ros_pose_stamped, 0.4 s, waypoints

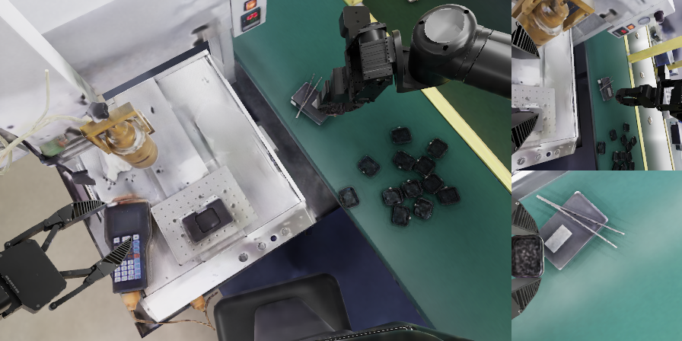R 486 -215 70, 11 2 -99, -18 -98 -3, 46. L 302 232 260, 45 -71 -54, -89 -39 -22, 59. Camera 208 38 754, 25 -6 -97, -23 -97 0
right_pose: {position: {x: 0.4861, y: -0.2152, z: 0.0700}, orientation: {x: -0.994, y: 0.090, z: -0.053, w: 0.012}}
right_gripper: {position: 0.0458}
left_pose: {position: {x: 0.3020, y: 0.2316, z: 0.2598}, orientation: {x: 0.705, y: -0.523, z: 0.446, w: 0.175}}
left_gripper: {position: 0.0591}

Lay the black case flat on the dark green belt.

right_pose: {position: {x: 0.4755, y: -0.4112, z: 0.0495}, orientation: {x: -0.956, y: 0.292, z: -0.029, w: -0.007}}
right_gripper: {position: 0.0337}
left_pose: {position: {x: 0.3019, y: 0.2314, z: 0.2599}, orientation: {x: 0.705, y: -0.523, z: 0.447, w: 0.175}}
left_gripper: {position: 0.0605}
